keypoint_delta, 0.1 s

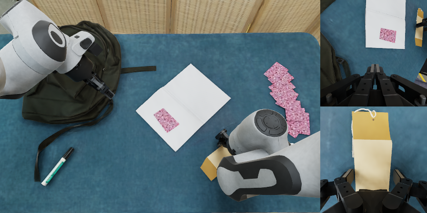R 239 821 167, -1 100 0, 61 0 -79, 74. L -161 677 328, 49 85 -20, 60 -50 -62, 1. Camera 834, 0 92 39, 100 0 0

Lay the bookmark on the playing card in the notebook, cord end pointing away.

R499504501503499497497499504 L500500500497502502503497497
